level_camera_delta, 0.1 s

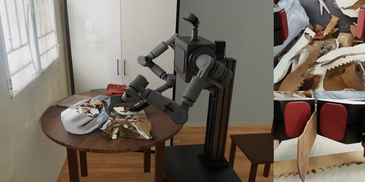R -73 836 1896, -77 23 -60, -61 1 79, 1. L -136 742 1702, -24 55 80, 97 5 25, 106. Camera 880, 0 34 94, 100 0 0

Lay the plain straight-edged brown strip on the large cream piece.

R499499514500500501499 L501502501499501499500
